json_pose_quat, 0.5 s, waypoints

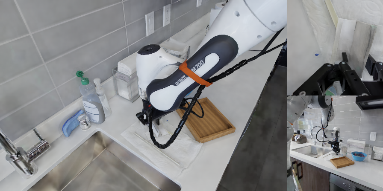R 595 237 16, 0 -3 -100, 5 100 -3, 34. Camera 170 508 604, 67 -37 -65, -52 -85 -5
{"arm": {"position": [0.595, 0.237, 0.016], "rotation": [0.001, 0.026, 1.000, -0.017], "gripper": 0.034}}

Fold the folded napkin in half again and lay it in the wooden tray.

{"arm": {"position": [0.583, 0.229, 0.020], "rotation": [-0.002, -0.052, 0.999, -0.009], "gripper": 0.000}}
